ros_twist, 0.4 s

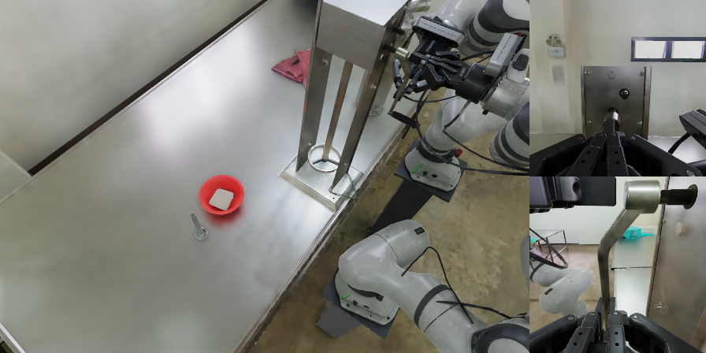R 173 -23 556, 7 96 -28, 100 -7 1, 10. L 172 -13 680, 100 -4 0, -4 -100 0, 0. Camera 86 706 1198, 31 -42 -85, -81 -58 -1

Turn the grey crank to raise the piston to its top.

right_twist: {linear: {x: 0.013, y: 0.000, z: 0.000}, angular: {x: 0.00, y: 0.00, z: 0.00}}
right_gripper: {position: 0.000}
left_twist: {linear: {x: 0.026, y: 0.000, z: 0.001}, angular: {x: 0.00, y: 0.00, z: 0.00}}
left_gripper: {position: 0.000}
